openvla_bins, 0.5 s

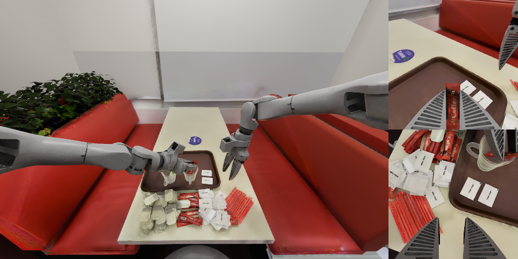R 170 221 719, -20 88 43, -34 -47 81, 50. L -8 189 761, 55 26 79, 71 36 -61, 23. Base. Camera 637, 1 -87 -50

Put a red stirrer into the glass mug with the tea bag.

128 128 128 128 128 128 108 129 131 130 128 128 128 81 128 128 128
